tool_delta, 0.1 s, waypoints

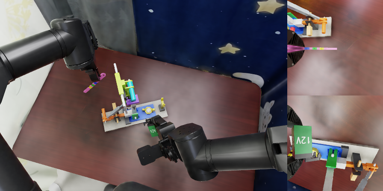R 53 861 201, -25 84 47, -35 -54 77, 54. L -182 784 372, 11 98 -19, -19 21 96, 5. Camera 969, 0 93 36, 100 0 0

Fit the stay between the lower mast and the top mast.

R493523518459515485460 L453512504518471462495
